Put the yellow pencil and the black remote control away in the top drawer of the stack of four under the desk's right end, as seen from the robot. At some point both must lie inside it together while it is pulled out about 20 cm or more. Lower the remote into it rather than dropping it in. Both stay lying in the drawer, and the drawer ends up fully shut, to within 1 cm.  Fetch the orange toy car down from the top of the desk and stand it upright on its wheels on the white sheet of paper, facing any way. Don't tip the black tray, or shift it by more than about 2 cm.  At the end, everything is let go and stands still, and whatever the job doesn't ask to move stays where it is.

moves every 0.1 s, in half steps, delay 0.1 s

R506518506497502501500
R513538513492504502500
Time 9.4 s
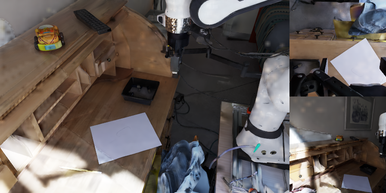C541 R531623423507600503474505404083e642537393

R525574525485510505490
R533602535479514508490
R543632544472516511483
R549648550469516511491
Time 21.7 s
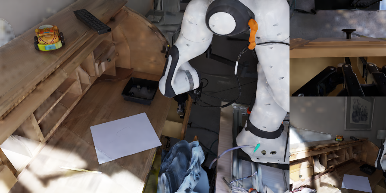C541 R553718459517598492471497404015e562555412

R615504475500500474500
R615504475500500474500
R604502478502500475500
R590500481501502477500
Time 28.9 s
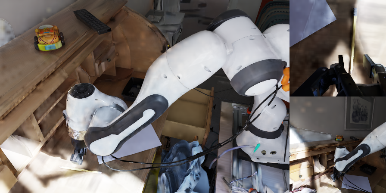C541 R440686372481598505483502402034e558569367

R492510471
R495508471
R498510473
R501512477
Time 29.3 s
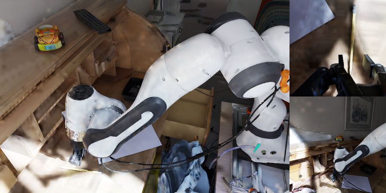C541 R439687371480598505483501402034e557570366

R501510487
R502506494
hold
hold
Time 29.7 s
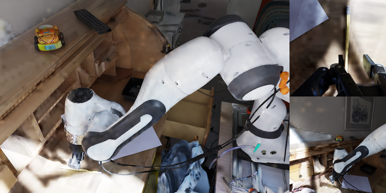C541 R439688369480598503483500401034e557571366

R504498500
R504496500
R503498502
R503498502
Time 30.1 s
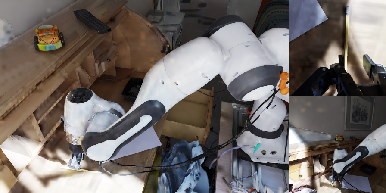C541 R439689368481598503484500401034e557571366

R502498504
R502496504
R502496504
R502498501
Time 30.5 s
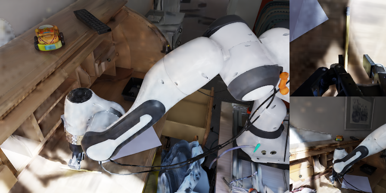C541 R439688369481598503484500401034e557571366

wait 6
R501504498
R500510500
R497514501
R497518501
R494524501
R493528503
R491532504
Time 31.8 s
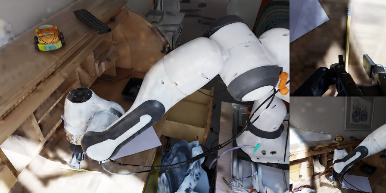C541 R439689369481598503484500401034e557572366

R487532501
R485530502
R480530502
R478530501
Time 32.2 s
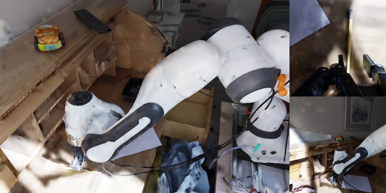C541 R440692369483598503484500401034e556573366

R477530502
R477530502
R476532501
R476530501
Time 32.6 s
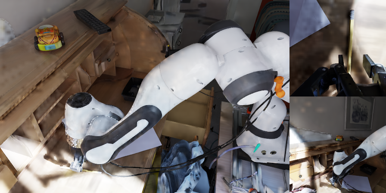C541 R439694370483599503484500401034e555575366

R477530499
R477532499
R477530499
R476532501501498506500
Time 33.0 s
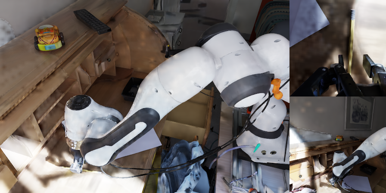C541 R439697370484599503484500401034e553577366

R476532501501498506500
R477528502500500507500
R477526502500500507500
R478524501500500507500
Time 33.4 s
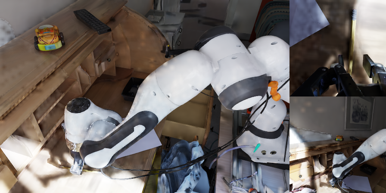C541 R438699370484599503484501401034e552578365

R480522502500500507500
R480522502500500507500
R480524502500500507500
R480524502
